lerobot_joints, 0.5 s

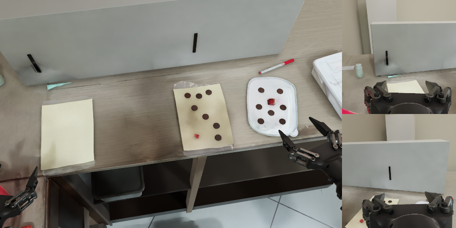R joints 68 -57 -102 138 52 -25 -15, 416 -332 222, 94 25 -23, 26 -97 0, 89. L joints 98 -58 -72 -133 -42 35 19, 419 345 204, 94 -22 -27, -23 -97 1, 89. Camera 118 27 916, 48 -8 -88, -16 -99 0
{"right_j1.pos": 67.7, "right_j2.pos": -56.7, "right_j3.pos": -101.9, "right_j4.pos": 137.6, "right_j5.pos": 52.0, "right_j6.pos": -24.9, "right_j7.pos": -15.4, "right_grip.pos": 100, "left_j1.pos": 97.8, "left_j2.pos": -57.6, "left_j3.pos": -72.0, "left_j4.pos": -133.4, "left_j5.pos": -41.8, "left_j6.pos": 34.7, "left_j7.pos": 19.3, "left_grip.pos": 100}

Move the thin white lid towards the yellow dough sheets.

{"right_j1.pos": 71.4, "right_j2.pos": -46.2, "right_j3.pos": -104.4, "right_j4.pos": 135.7, "right_j5.pos": 63.6, "right_j6.pos": -35.4, "right_j7.pos": 1.7, "right_grip.pos": 80, "left_j1.pos": 97.8, "left_j2.pos": -57.6, "left_j3.pos": -72.0, "left_j4.pos": -133.4, "left_j5.pos": -41.8, "left_j6.pos": 34.7, "left_j7.pos": 19.3, "left_grip.pos": 100}
